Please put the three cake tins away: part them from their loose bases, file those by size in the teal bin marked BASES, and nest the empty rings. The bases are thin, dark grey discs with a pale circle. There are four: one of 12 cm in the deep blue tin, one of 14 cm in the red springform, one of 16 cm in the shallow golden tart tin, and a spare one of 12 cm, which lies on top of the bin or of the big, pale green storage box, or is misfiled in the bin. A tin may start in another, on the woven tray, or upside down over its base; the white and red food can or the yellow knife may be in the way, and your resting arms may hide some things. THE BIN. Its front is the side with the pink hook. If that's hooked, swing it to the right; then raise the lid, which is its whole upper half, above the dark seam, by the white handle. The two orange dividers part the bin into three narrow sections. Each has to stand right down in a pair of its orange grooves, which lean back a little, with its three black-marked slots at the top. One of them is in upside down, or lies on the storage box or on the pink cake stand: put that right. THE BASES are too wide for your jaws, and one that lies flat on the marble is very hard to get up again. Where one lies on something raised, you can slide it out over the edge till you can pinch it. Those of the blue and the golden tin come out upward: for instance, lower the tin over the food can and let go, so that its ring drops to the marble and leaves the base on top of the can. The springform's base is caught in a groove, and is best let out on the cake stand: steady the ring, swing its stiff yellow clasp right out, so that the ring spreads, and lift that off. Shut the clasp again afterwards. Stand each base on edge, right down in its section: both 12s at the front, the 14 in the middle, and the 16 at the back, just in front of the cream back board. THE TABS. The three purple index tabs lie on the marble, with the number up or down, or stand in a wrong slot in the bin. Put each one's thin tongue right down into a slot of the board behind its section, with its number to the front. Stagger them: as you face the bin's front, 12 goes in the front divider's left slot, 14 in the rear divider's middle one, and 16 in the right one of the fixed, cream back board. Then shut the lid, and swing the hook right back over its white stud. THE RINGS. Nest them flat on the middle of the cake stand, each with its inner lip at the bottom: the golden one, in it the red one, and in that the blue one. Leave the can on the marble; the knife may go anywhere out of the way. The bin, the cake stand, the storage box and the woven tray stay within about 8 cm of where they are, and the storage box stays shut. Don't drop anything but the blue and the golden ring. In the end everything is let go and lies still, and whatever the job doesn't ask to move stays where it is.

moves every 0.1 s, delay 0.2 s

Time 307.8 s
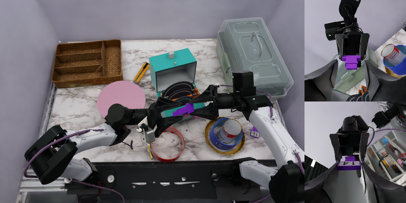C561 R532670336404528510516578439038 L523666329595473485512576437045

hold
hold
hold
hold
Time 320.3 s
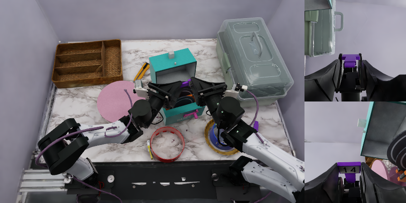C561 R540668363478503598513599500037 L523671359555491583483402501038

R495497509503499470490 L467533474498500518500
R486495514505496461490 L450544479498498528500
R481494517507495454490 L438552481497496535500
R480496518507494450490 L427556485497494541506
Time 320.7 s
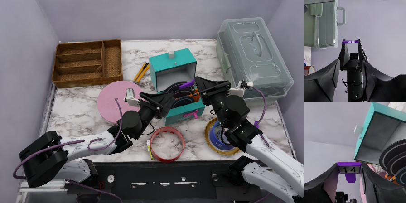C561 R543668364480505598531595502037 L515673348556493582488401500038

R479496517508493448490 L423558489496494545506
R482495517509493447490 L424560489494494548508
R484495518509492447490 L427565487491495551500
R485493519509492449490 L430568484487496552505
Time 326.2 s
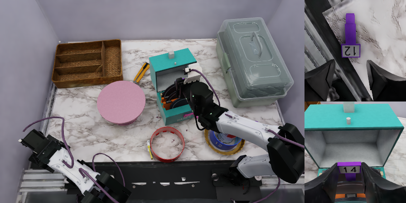C561 R528689378473516595596500527037 L397729307454585523543499590055

R501498497
hold
hold
R499502500
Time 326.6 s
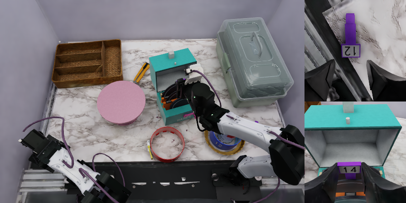C561 R528688377473515595596501528037 L397729307454585523543499590055

R500502500
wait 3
R499503500
R497505500499499499490
R497507501
R497509502
R497511502498500498490
R498513503497500498490
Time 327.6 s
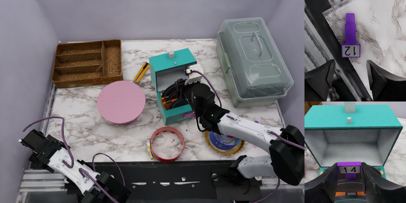C561 R528688377472515595596501528037 L397729307454585523543499590055

R498512503
R498510503
R500510502500501500490
R501510500501501501490
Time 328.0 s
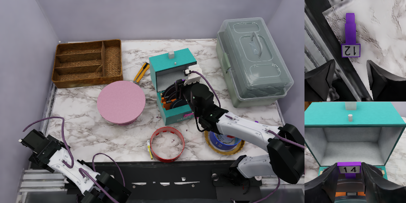C561 R527690377471516594596501529037 L397729307454586523543499590055

R502514498
R503518496
R502518497
R502518498497501498490
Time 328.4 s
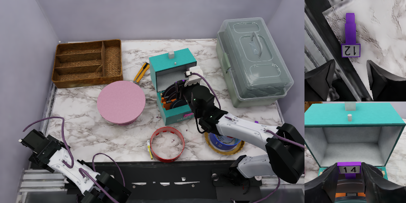C561 R528690377471512595596502529037 L397729307454586523543499590055

R500514499497501498490
R499510500
R499509500
R499509500
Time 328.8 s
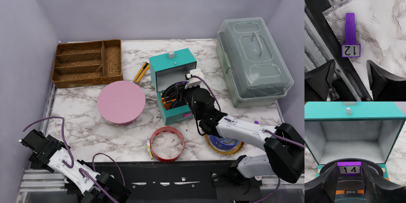C561 R528692376471513595596502529037 L397729307454586523543499590055

R500508500
R500506500
R500504500
R500504500
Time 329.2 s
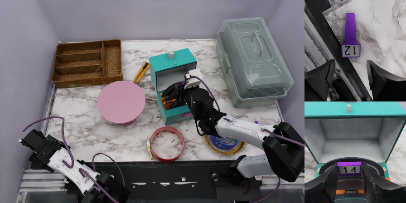C561 R528693376472514595596501529037 L397729307454586523543499590055

R500504499
R501504499
R501504499
R500504499
R501504499
R500504499
R500504499
R500504499
R500504499498500499515
R501504499498500499515
R501504499498500499515
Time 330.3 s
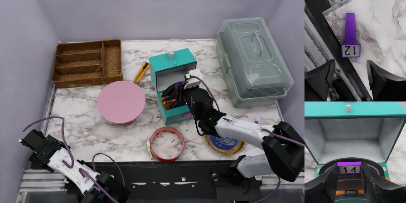C561 R528693376472513595596501528037 L397729307454586523543499590055

hold
R500492502503500502500
R499489503504500503500
R500489503504500503500
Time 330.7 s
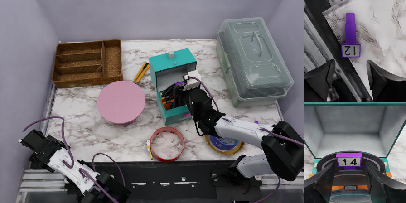C561 R528697375473519594596500528051 L397729307454586523543499590055

R500489503504500503500
R500490502503500502500
R501492502
R501495501
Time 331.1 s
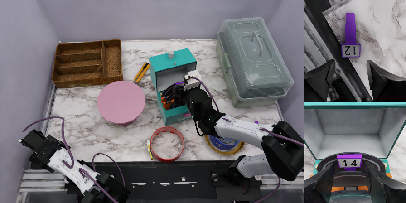C561 R528697375472518595596500528051 L397729307454586523543499590055

R501495501
R500496501
R501497500
R501497500
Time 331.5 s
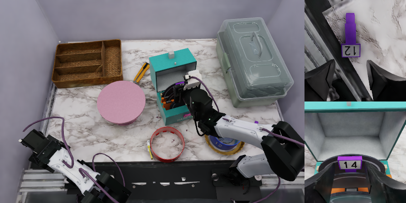C561 R528695376472516595596501528051 L397729307454586523543499590055

R500497500
hold
hold
hold
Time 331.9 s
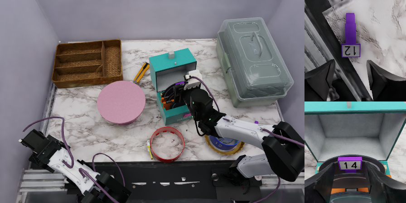C561 R528695376472515595596502528051 L397729307454586523543499590055

hold
R504497493499501498500
R508494485498501497500
R512488477498502497500
R513485471497502497500
R514495466495502496495
R514507464493502494495
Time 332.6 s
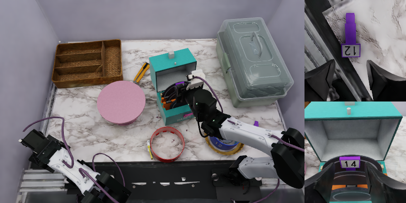C561 R529688372471513595596503529051 L397729307454586523543499590055

R513520461488500492491
R512530458483499490495
R518543457476500487490
R524553456471502485493
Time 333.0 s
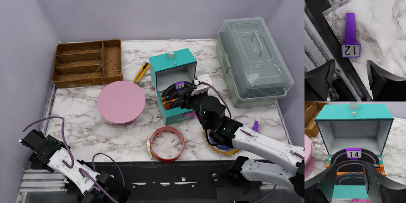C561 R531682361468513594595503532044 L397729307454586523543499590055

R531559459466507482489
R535558460464511481493
R538556462463515479488
R542557462464518476492
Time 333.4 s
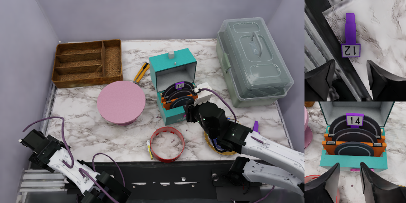C561 R535693349469537587594500533032 L397729307454586523543499590055

R546558463465521474492
R550555464468523473500
R549547470474523476500
R548539476480522479500
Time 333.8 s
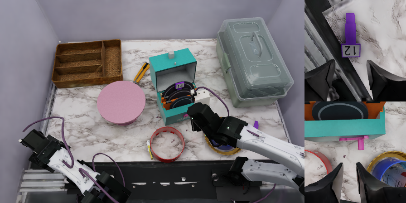C561 R543707340489569572597492522021 L397729307454586523543499590055

R538532485487518483500
R529530492491515486500
R523529493494511488500
R521530493495508488500
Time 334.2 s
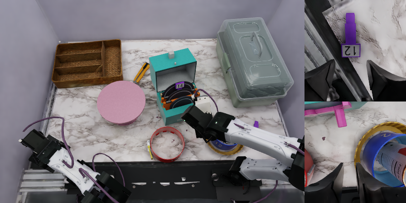C561 R552718334510582557598481510020 L397729307454586523543499590055

R518521495497506491500
R515513498499505493500
R513507500501504494500
R513506499501504494500
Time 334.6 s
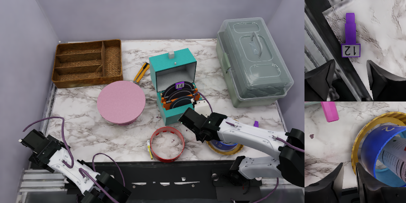C561 R554725332518584551597475507020 L397729307454586523543499590055

R514506498500504494500
R514505498500504494500
R513504498500503494500
R511503498500502494500
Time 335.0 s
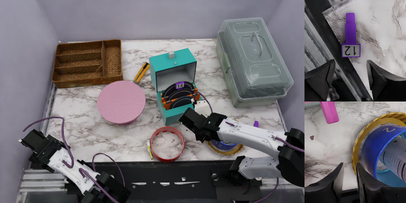C561 R554726333518584552597475506020 L397729307454586523543499590055

R508502498499501496500
R506501498499501497500
R503500498
R502500499
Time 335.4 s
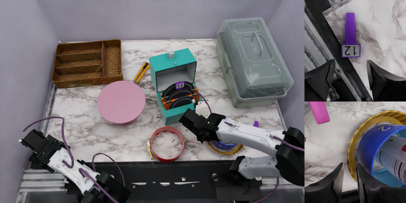C561 R557726333522583552596472504020 L397729307454586523543499590055

hold
hold
hold
R497504503501499502500
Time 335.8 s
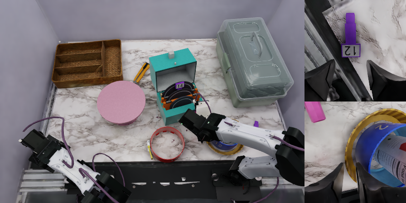C561 R558727332524583551595470503020 L397729307454586523543499590055

R495508505502499504500
R495513505502499504500
R494514505502499504500
R493514504501499503500
R494514503
R496511502
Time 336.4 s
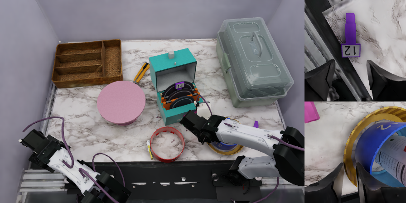C561 R558730332524582551596471502020 L397729307454586523543499590055

R494505503501498502500
R492501504501498503500
R492500504501498503500
R493500503501498503500
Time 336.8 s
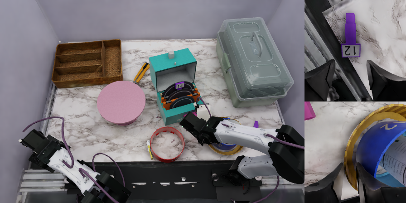C561 R559733332525583551595470502020 L397729307454586523543499590055

R493500503501498503500
R494500503501498502500
R495500501
R497500500
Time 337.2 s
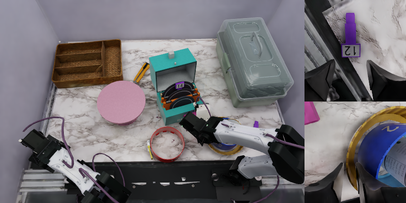C561 R558733333524582551596471502020 L397729307454586523543499590055

hold
hold
hold
R499500499499500500480
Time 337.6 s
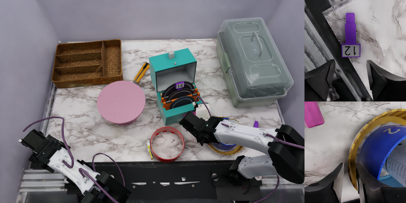C561 R557733333523582552596472502020 L397729307454586523543499590055

R500500499499500500480
R500500499499500500488
hold
hold
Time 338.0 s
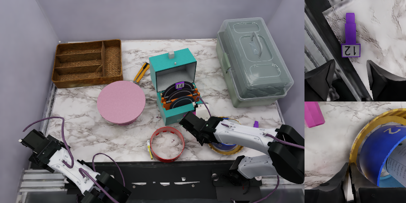C561 R557733333523582552596472503003 L397729307454586523543499590055

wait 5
R500490499
R500480499
R501471498499500500498
R502465498
R504460497500501499498
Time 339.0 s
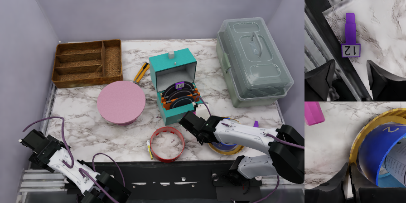C561 R557731332523583550596471503003 L397729307454586523543499590055

R506458496
R507457496
R508456495
R508456495
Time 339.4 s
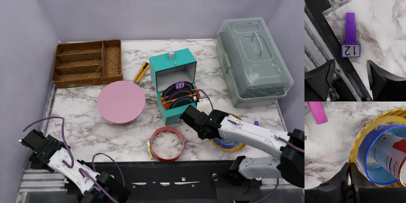C561 R557720333523583550596472504003 L397729307454586523543499590055

R508455495
R507456495
R507456495
R503459495500498499498
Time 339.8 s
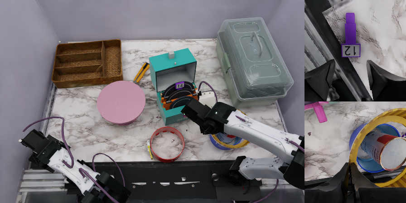C561 R557708333523583550596472504003 L397729307454586523543499590055

R500462495499496500498
R487468492497487499498
R474474490496478499498
R457480486494466498498
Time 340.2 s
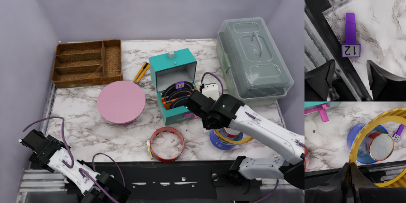C561 R557697333521583551596473504003 L397729307454586523543499590055

R446483484492459498498
R441485484492454498498
R438487484493452499498
R438488485494451500498
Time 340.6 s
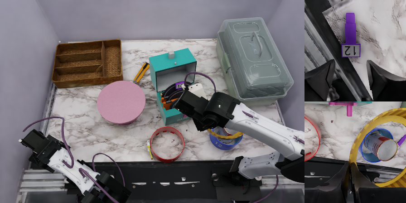C561 R544689329506587549590474536003 L397729307454586523543499590055

R435488486495451502498
R431486489497450504498
R428486491498450505498
R425486495500450507498
